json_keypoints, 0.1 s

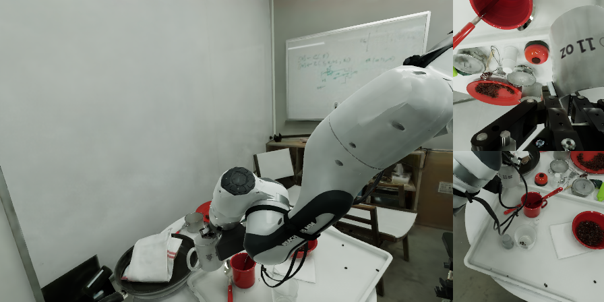R 794 73 210, 51 -37 -78, 50 86 -8, 9. Camera 396 561 647, 55 -80 -24, -83 -55 -6
{"arm": {"points": [732.8, 117.4, 303.4, 786.6, 60.6, 211.3, 801.0, 85.1, 209.0]}}

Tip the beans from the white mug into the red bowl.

{"arm": {"points": [731.7, 156.0, 356.6, 759.2, 89.2, 260.2, 774.7, 101.7, 258.0]}}
